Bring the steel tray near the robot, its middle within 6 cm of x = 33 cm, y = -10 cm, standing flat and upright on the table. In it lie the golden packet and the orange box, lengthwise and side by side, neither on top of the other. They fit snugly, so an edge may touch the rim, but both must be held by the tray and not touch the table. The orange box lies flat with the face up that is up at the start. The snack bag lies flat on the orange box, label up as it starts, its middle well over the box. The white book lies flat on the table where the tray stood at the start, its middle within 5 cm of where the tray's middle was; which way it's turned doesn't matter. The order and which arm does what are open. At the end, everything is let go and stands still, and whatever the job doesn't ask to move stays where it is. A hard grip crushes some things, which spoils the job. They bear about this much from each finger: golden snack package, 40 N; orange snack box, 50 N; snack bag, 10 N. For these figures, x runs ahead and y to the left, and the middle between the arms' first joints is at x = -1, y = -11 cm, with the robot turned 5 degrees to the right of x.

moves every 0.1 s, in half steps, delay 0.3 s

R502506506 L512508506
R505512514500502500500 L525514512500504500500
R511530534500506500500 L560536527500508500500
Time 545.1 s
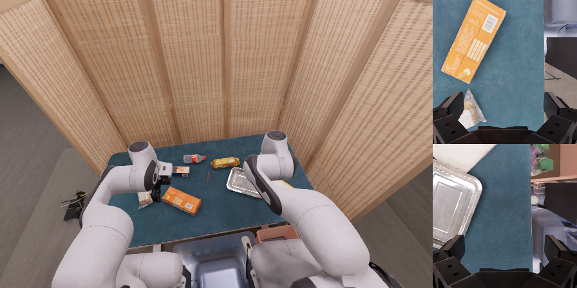C548 R552709368501600496509496401085e561620254 L428709357500600497508497400085e437620242

R516544547500510500500 L582550538500508500500
R522560567502512499500 L606564551502510499500
R525568578502514499500 L613568555502512499500
R529574584502516499460 L617568558502514499460
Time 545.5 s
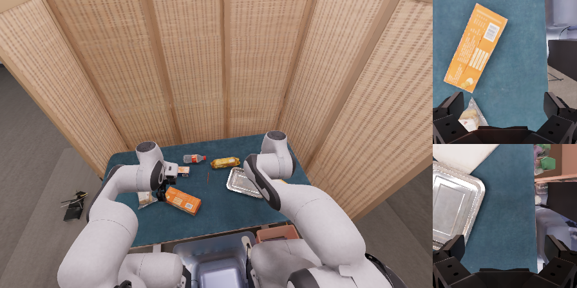C548 R554713372501600496507496400085e561618259 L436713361500600497504497400085e436619247

R527576586502516499460 L617570558500514500460
R527576586502516499464 L616568559500512500463
R526576584502516499473 L616568559500512500473
R529576587503516501482 L616568559503514501484
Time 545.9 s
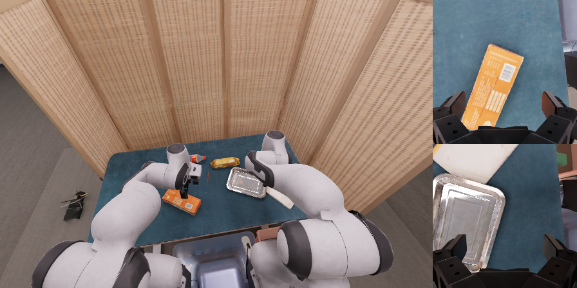C548 R558727388501600497496497400077e559613282 L459727371500600498494498400077e437614267

R529574587503516501491 L616568559503514501493
R526576584501516502500 L615568557500512500500
R525576582500516500500 L616568559500512500500
R522574575500514500500 L611570559501512502500
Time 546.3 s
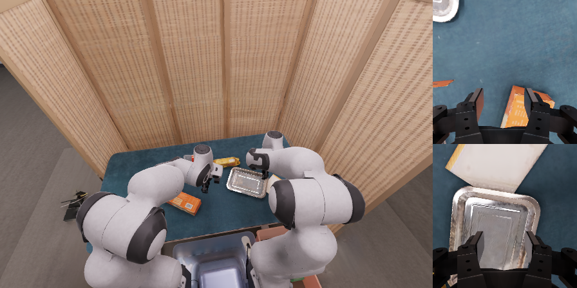C548 R564743405501600499484499401045e559616307 L484742382500600499484499401045e443615292

R519568567502512499500 L609572556501512502500
R514556549503508501500 L588566546500510500500
R511548536501506502500 L568558538500508500500
R506532520 L533542523
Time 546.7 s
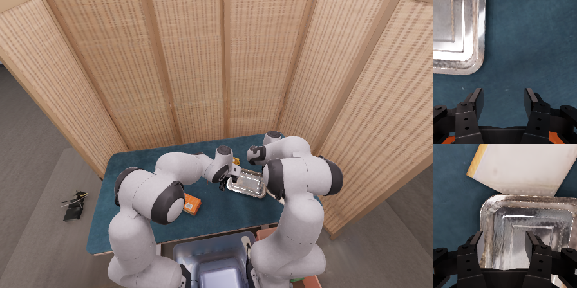C548 R569759421500600499473499404045e560624328 L507756393500600499474499403045e450625316

R504520512 L518530512
R499508503 L503514505
L501504504
hold
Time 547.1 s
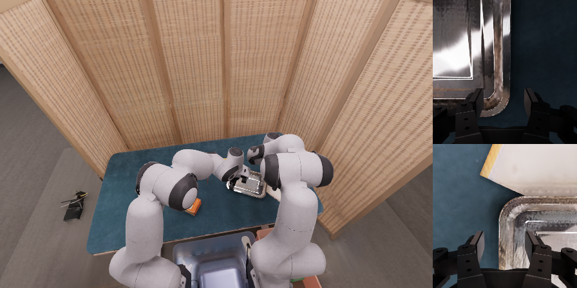C548 R571768427500600500470500405045e561630338 L520767399500600499469499405045e456635328

hold
hold
hold
hold
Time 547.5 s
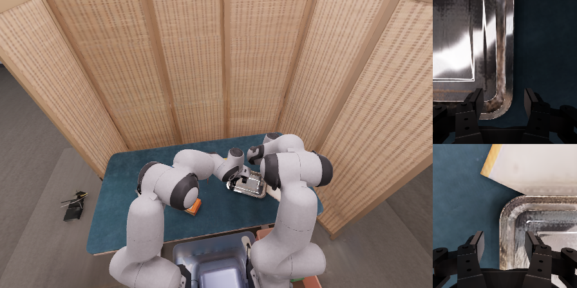C548 R571768427500600500470500405045e561631339 L520768400500600499470499405045e457636329

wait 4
R500506500 L499506498
R500512500 L499512498
R499514498 L501514497
R497512499 L502514499
R497512499 L502512499
R498512501 L500512500
R500514500 L499512498
R497512499 L501514497
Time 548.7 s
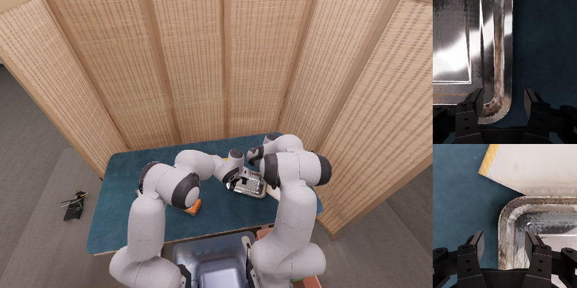C548 R570771427500600500470500405045e561632340 L520771399500600499470499405045e458637330

R497510499 L501512497
R498510501 L502510499
R500508500 L500508500
R500508500 L500508500
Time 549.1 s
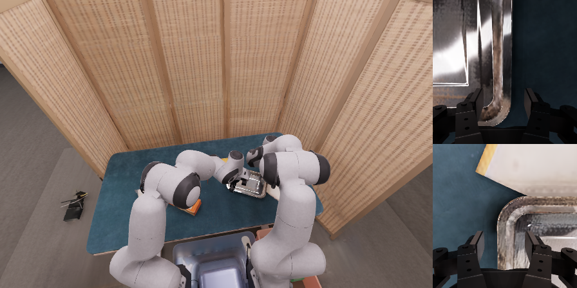C548 R570774427500600500470500405045e561633341 L520774399500600499470499405045e458639331

R501508502 L500510500
R501508502 L501510502
R501508502 L501508502
R500508500 L501508502
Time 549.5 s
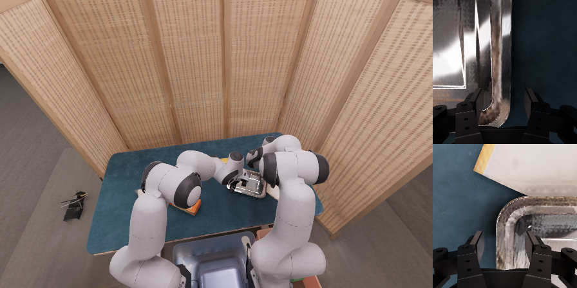C548 R570776427500600500470500405045e561634342 L520775399500600499470499405045e459639331

R498508501 L500508500
R498508501 L500510500
R501508502 L501510502
R501508502 L501510502
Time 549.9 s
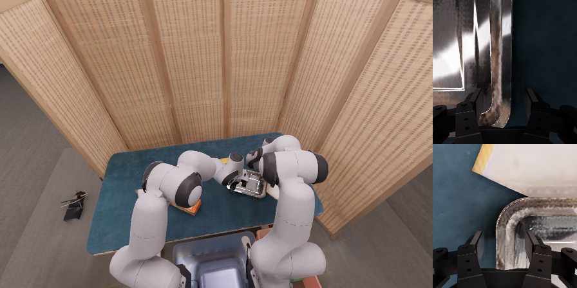C548 R570778427500600500470500405045e561635343 L520777399500600499470499405045e459640332

R501508502 L501508502
R498508501 L500508500
R498508501 L503508501
R500510500 L501510502
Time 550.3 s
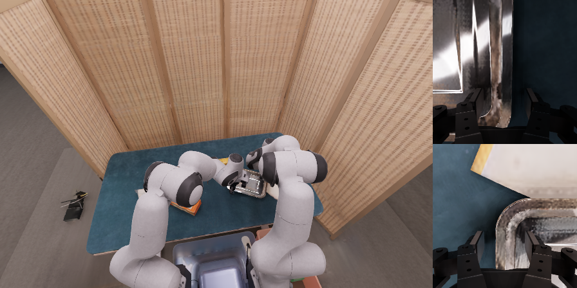C548 R570779427500600500470500405045e561636344 L520779399500600499470499405045e460641333

R500514500 L501514502
R500518500 L502516499
R500500500 L500500500
R500500500
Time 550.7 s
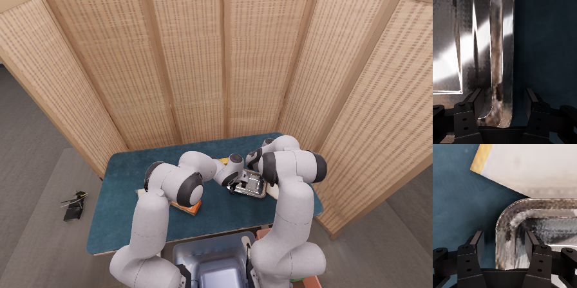C548 R570780427500600500470500405045e561636345 L520780399500600499470499405045e460642333

hold
hold
R499498496497500499460 L500498500500500500460
R499492496497500499460 L500492500500500500460
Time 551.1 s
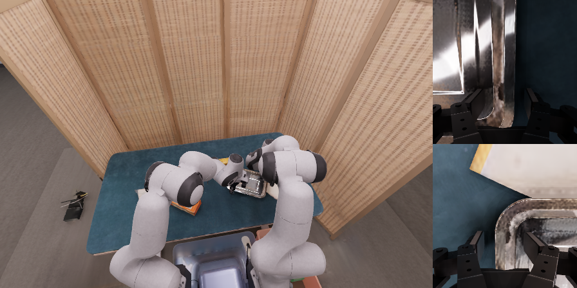C548 R570780427500600500470500405045e561636345 L520780399500600499470499405045e460642334

R500490500500500500460 L499492498500500500460
R502494503502500499468 L498496494498500501469
R501498497500500500478 L501502494499500498479
R499500498500500500479 L501502497499500498480
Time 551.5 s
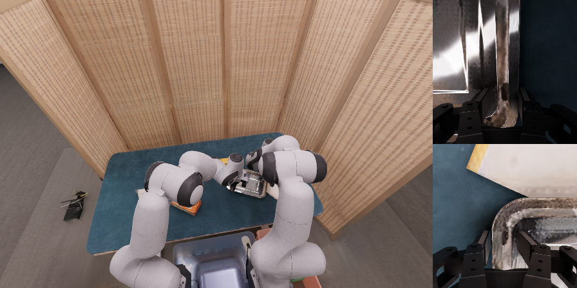C548 R570780426499600499470499405027e561636345 L520779400500600500470500405027e460642333

R499492498500500500479 L501494497499500498480
R501486497500500500480 L501486497500500500480
R499470498 L501472497
R499458498 L500460500
R499458498 L499458498
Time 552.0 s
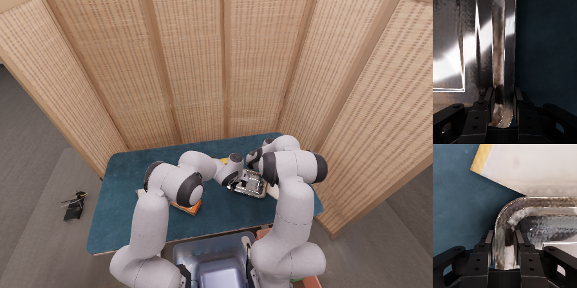C548 R570779427499600500469500405021e561635344 L520779400500600500470500405021e460641333

R499466498 L499466498
R499482498 L499482498
R500492500 L500492500
hold
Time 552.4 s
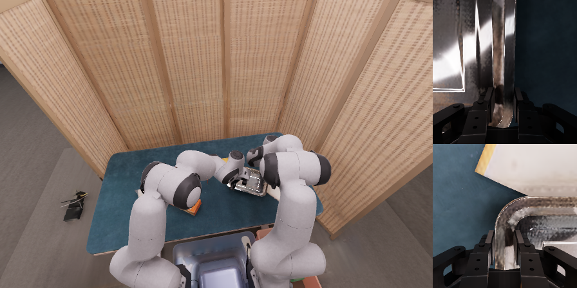C548 R570772427499600500469500405020e561632340 L520772399499600500470500405021e459638330

hold
R500496500
R500496500
R500496500
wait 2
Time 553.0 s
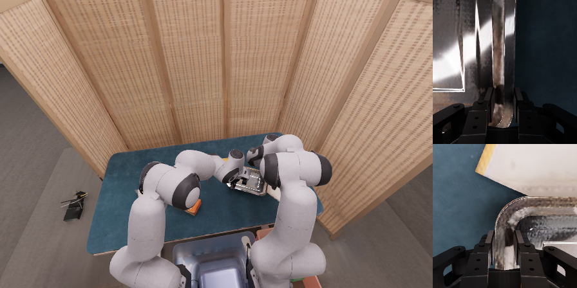C548 R570771426499600500469500405020e561631339 L520771399500600500470500405021e458637329

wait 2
R492500491500498500490 L493500490
R486500483500496500490 L488500479500498500490
R466502461500492500490 L473502450500494500490
R453502445500490500490 L462502431500490500490
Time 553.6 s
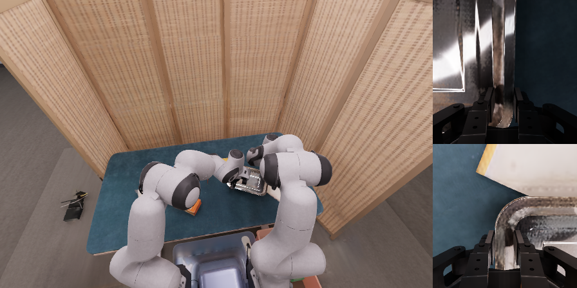C548 R570770426499600500469500405020e561631339 L520770399500600500470500405021e458636329

R431504424500486500490 L445504402502488499490
R421502414502486499490 L437502391502486499490
R415506405502484499490 L434506383502484499490
R416508407503486501490 L435506385502484499490
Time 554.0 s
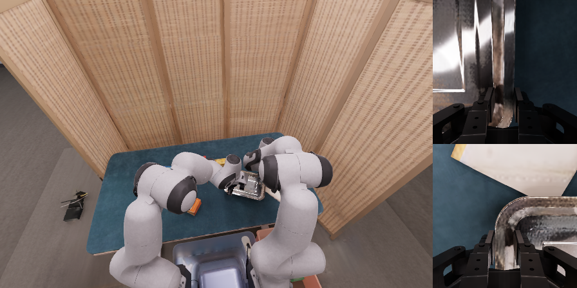C548 R562771418500600499475499403020e559628335 L514771388499600499475499403021e456631323

R430512420501488502490 L446510401502486499490
R438514431500488500490 L454514415502488499490
R459522455500492500490 L471520444502492499490
R471528469 L479526463502494499490
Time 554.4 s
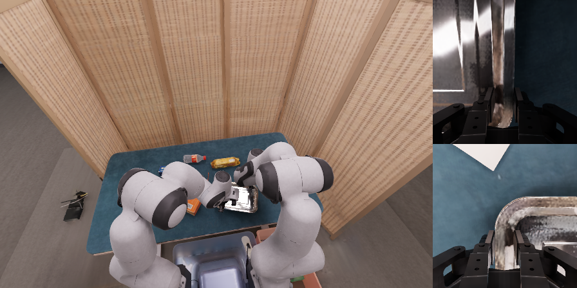C548 R545772399500600499486499401020e554623327 L500772364499600499486499401021e452623311

R488528489 L492526488
R496526498 L500524500
R501512504 L503512508
R501504504 L502504506
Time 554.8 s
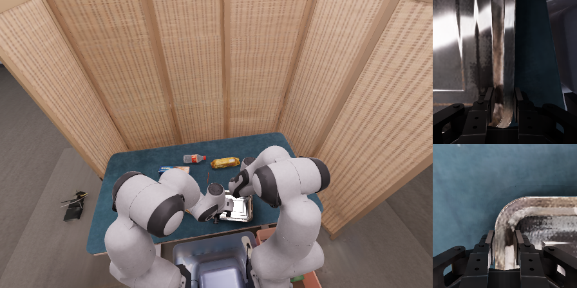C548 R537776390500600499491499400020e552622325 L494776352500600499491499400021e451621307

R499500503500498500525 L501500504502500499525
R500500500500498500525 L501500502500500500525
R500502500500498500525 L501500502500500500525
R501500502501502502516 L500502500500500500516
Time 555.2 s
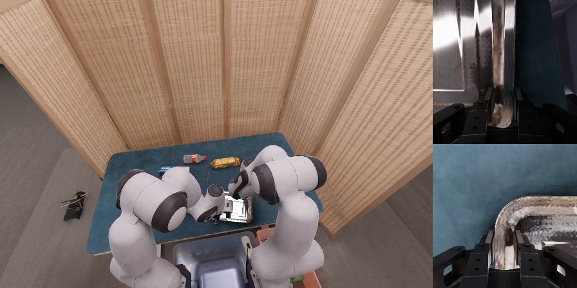C548 R537779390500600499491499400020e551623328 L494779352500600499491499400021e452622310

R499500503501502502508 L500502500500500500506
hold
hold
hold
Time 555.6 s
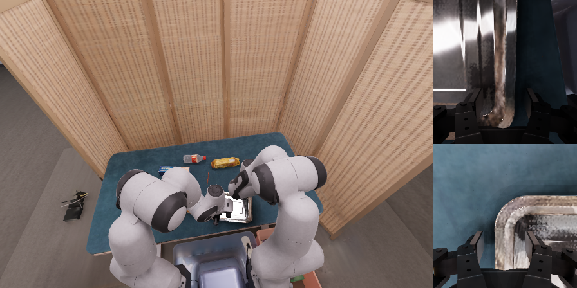C548 R537779390500600499491499400045e551623327 L494779353500600499491499400046e452622310

hold
hold
R503492501
R504480499
R525464495500506500500
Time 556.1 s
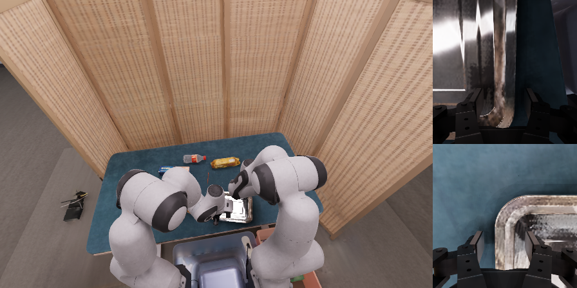C548 R537779390499600499491499400045e551623327 L494779353500600499491499400045e452622310

R544456489499510498500
R579464484499516498500 L504486502
R600474482499522498500 L505472504
R617490480500526500500 L529456524500508500500
R616496478500526500500 L550450541500514500500
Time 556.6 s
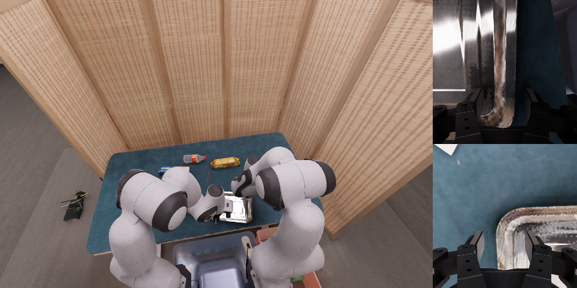C548 R543772389500600500485500401045e554620321 L494779353500600499491499400045e452622309

R615502479500526500500 L584466569500518500500
R616502481500524500500 L599482580500522500500
R616502481500524500500 L608502590500526500500
R616504481500526500500 L607506592498526501500
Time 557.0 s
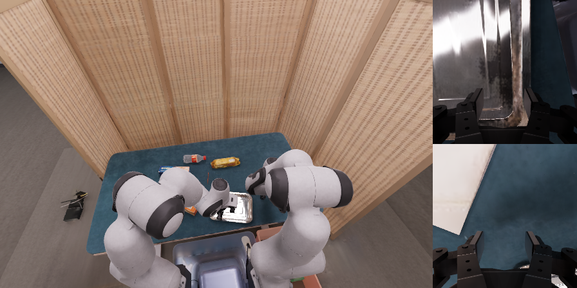C548 R567770385500600499466499406045e560618316 L502770359501600501484501401045e452621307

R614506482500526500500 L604502591500524500500
R617506483500526500500 L607500592500524500500
R608510484500524500500 L607502589500526500500
R597512486498522501500 L608504590500526500500
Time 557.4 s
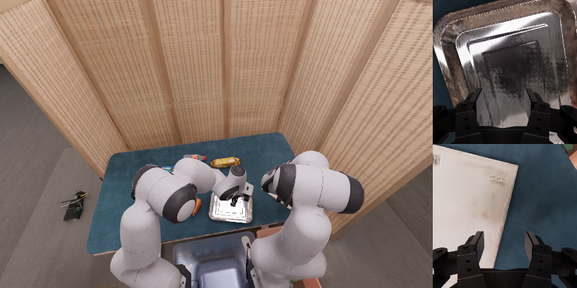C548 R591771380500600500448500414045e566618316 L524770378502600501466502406045e459630320

R572518492498516501500 L610502592500524500500
R557520495500512500500 L607500592501524502500
R529520497500506500500 L607502589501524502500
R514518500 L601504583500522500500
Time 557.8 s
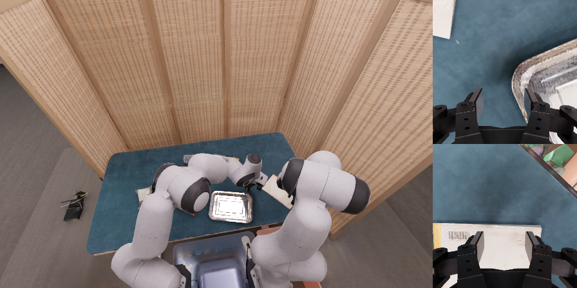C548 R613773377500600500434500425045e572621320 L546771396503600502449503414045e468645331

R502508503 L560504551498514501500
L544508540498510501500
L547510540500512500500
L545516537499508498500
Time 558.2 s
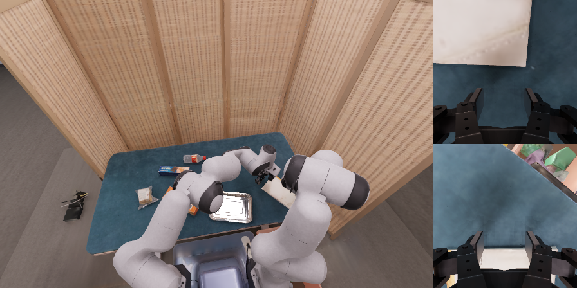C548 R619777376500600499431499427045e576623324 L566773413503600503436504423045e479667338

L525522519500504500500
L507506507
L501490504
L498492501
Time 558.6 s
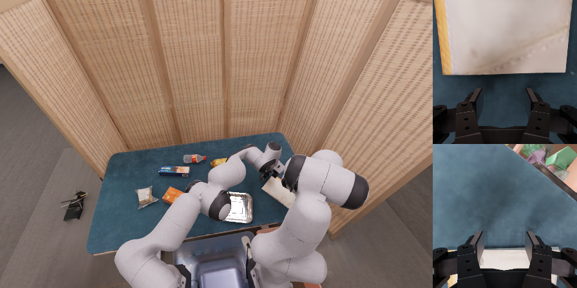C548 R619777376500600500431500427045e576623324 L574777419502600503431504427045e486685338

L499496498
L499496498
L500494500
L500496500
